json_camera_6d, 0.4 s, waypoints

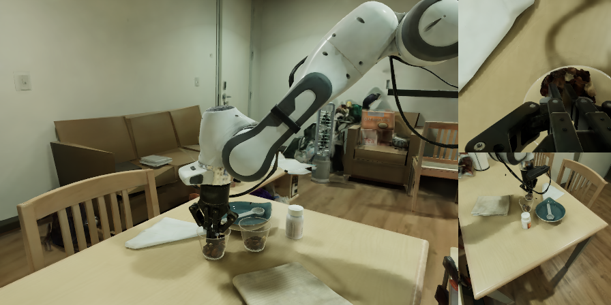R -46 223 831, -7 94 32, 92 18 -33, 11. Camera 459, 2 -97 -24
{"arm": {"position": [-0.046, 0.223, 0.831], "rotation": [0.373, -0.271, 0.887, 0.925, 0.184, -0.333], "gripper": 0.011}}

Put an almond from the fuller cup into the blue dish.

{"arm": {"position": [-0.038, 0.163, 0.810], "rotation": [0.376, -0.272, 0.886, 0.924, 0.174, -0.340], "gripper": 0.002}}
